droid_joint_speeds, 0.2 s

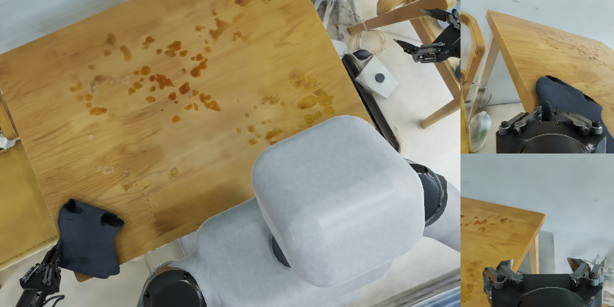R joints -133 53 110 123 50 -33 -53, 293 -448 183, 76 31 -58, 38 -93 0, 88. L joints 140 -47 -81 -98 -60 6 65, 196 449 16, 66 -58 -48, -41 -81 41, 9. Camera 46 86 1276, 14 -6 -99, -42 -91 0

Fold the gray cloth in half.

[0.00, 0.00, 0.00, 0.00, 0.00, 0.00, 0.00, 0.00, 0.00, 0.01, -0.02, -0.01, 0.02, 0.03, -0.01, 1.00]
